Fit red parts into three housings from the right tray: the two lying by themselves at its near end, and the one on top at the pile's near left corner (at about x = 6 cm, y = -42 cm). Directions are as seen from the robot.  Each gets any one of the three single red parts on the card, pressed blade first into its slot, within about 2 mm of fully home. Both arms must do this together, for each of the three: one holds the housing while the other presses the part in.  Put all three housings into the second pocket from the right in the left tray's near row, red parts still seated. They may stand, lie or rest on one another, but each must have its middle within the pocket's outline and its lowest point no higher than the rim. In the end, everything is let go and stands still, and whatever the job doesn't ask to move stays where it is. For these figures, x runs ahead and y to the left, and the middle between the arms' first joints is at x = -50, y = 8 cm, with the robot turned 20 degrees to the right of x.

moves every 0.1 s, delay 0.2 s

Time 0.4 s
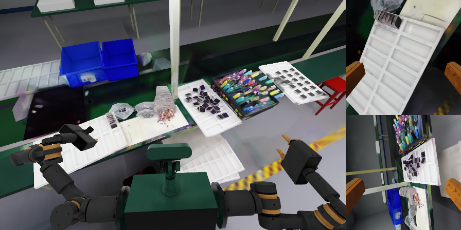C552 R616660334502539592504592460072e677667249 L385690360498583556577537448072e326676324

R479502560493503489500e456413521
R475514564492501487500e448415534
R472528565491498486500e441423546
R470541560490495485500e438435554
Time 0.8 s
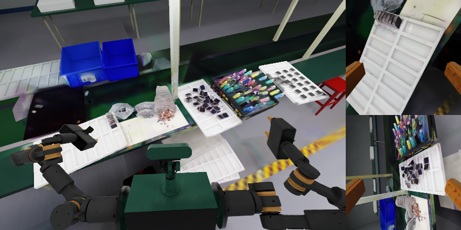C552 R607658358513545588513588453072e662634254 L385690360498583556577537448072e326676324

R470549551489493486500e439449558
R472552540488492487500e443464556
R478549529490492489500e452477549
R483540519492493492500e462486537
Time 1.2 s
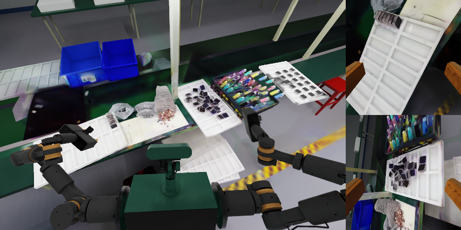C552 R593675381516554583534575444072e637608274 L385690360498583556577537448072e326676324

R490524510495496496500e477493522
R496509503e491498508
R498501501
hold
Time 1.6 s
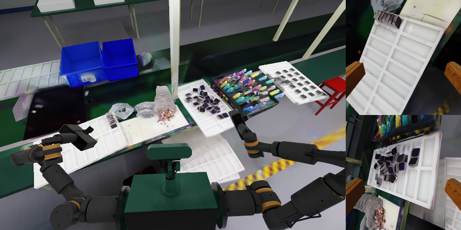C552 R587689388516560578546566440072e622602287 L385690360498583556577537448072e326676324

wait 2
R498499502e498500501
R497499509500498499500e497499505
R496498519500495498500e495500510
R495498528500493497500e492500515
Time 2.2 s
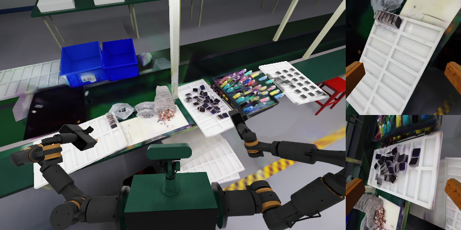C552 R587689389515560579546566441072e621602288 L385690360498583556577537448072e326676324

R494499536499492495500e489500522
R493500542499490494500e488501526
R491500548500487492500e486503530
R492502552500485490500e484504533
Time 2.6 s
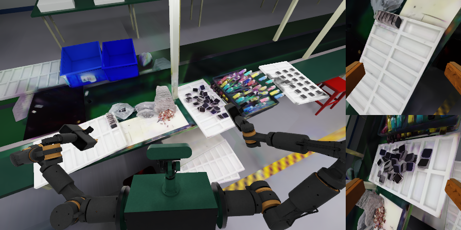C552 R583688403509560580557563447072e617602295 L385690360498583556577537448072e326676324

R492504554499484489500e482507536
R490507554499482486500e481509538
R489509555499479484500e480513540
R488515552498477482500e479516541
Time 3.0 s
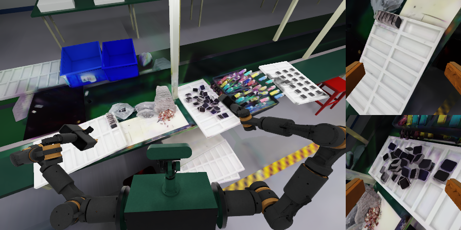C552 R578689425499559581577552463072e610604309 L385690360498583556577537448072e326676324

R487518547497477481500e478519540
R487522543496475479500e477522541
R486526538496473478500e478526540
R484531532495473478500e478529539
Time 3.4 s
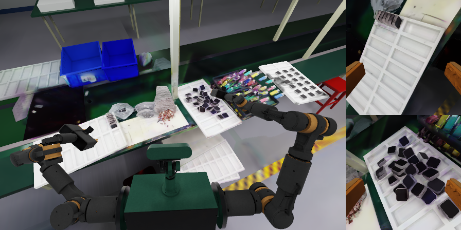C552 R571697448486564575598522500072e599613328 L385690360498583556577537448072e326676324

R484534526494473477500e477531536
R483536518493472477500e477533534
R484537511492472477500e478533530
R485538507491474478500e479535528
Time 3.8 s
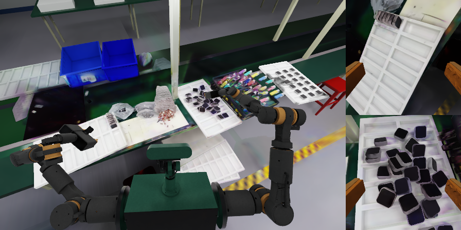C552 R564710458481575564593493536072e590624342 L385690360498583556577537448072e326676324

R486536502491475478500e480535524
R487534498491475479500e481534521
R488532494490477482500e483533517
R489527493491480484500e484531514
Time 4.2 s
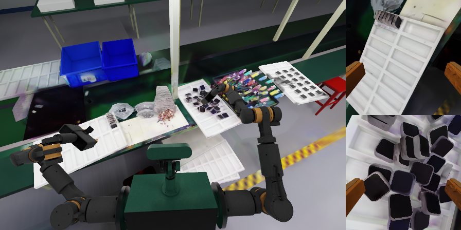C552 R558725460487587547564472571072e580638353 L385690360498583556577537448072e326676324

R490523492492482485500e485527511
R491519492493484487500e487524509
R492516492494487490500e490520506
R494512493495490492500e492516505
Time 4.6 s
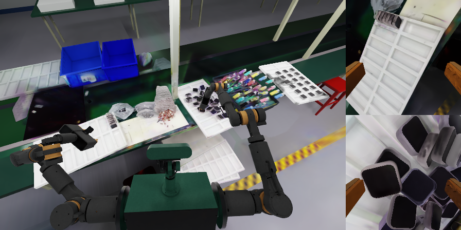C552 R555736456498594533532469590072e574651358 L385690360498583556577537448072e326676324

R495508495497493494500e494511503
R497505497498495496500e496506501
R498501499e499503501
hold
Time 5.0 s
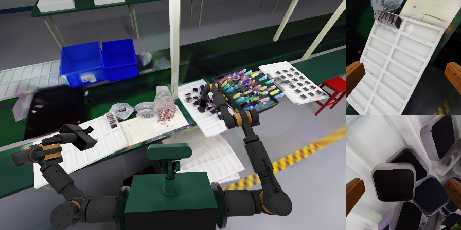C552 R553741454505596527515472595072e570657360 L385690360498583556577537448072e326676324

hold
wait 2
L504501503499499499500e502499503
L515502510496498497500e509497510
L529505518492496494500e519494520
